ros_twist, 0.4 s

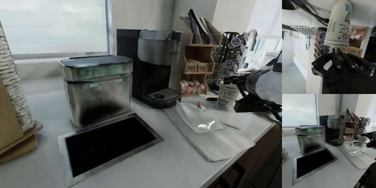R 528 -181 149, 74 -65 -21, 63 76 -12, 18. Camera 284 482 320, 73 -53 -42, -57 -82 5

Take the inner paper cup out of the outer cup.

twist: {linear: {x: -0.052, y: -0.021, z: 0.019}, angular: {x: 0.22, y: 0.04, z: -0.02}}
gripper: {position: 0.018}
